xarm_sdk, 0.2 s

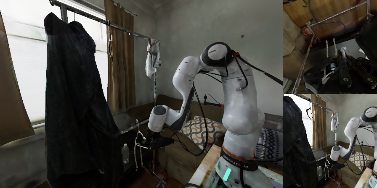R 402 238 357, 32 -9 -94, 28 96 0, 6. Camera -32 646 862, 78 -60 -19, -61 -79 0
arm.set_servo_cartesian([402.0, 238.0, 357.3, 179.9, 19.4, 164.0])
arm.set_gripper_position(55)

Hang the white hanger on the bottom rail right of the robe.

arm.set_servo_cartesian([393.8, 240.4, 337.4, 180.1, 21.1, 164.1])
arm.set_gripper_position(0)
